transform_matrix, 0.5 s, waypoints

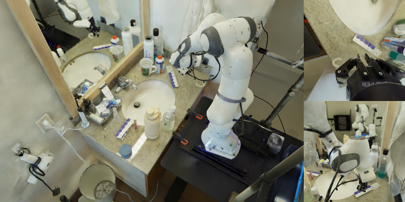R 391 -320 103, 14 -11 -98, 96 -22 16, 27. Camera -1 673 1193, 32 -50 -81, -84 -54 0
matrix: 0.237 0.962 0.136 0.391 0.969 -0.223 -0.107 -0.320 -0.072 0.157 -0.985 0.103; gripper: 0.027

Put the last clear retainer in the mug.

matrix: 0.373 0.928 0.002 0.234 0.928 -0.373 -0.007 -0.375 -0.006 0.004 -1.000 0.056
